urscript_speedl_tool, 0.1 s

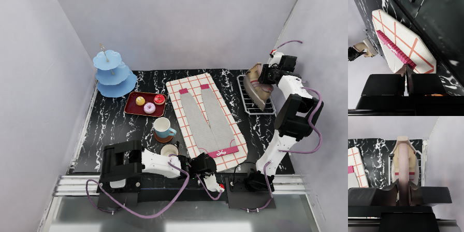R 480 715 662, -1 62 78, 100 2 -1, 26. L 144 807 244, 61 71 34, -62 70 -35, 0. Camera 850, -2 86 51, 100 3 0

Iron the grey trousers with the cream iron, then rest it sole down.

speedl(in_tool([-0.009, 0.002, 0.007, 0.00, 0.00, 0.00]), a=5) # right
rq_move(255) # right
speedl(in_tool([0.000, 0.000, 0.000, 0.00, 0.00, 0.00]), a=5) # left
rq_move(255) # left
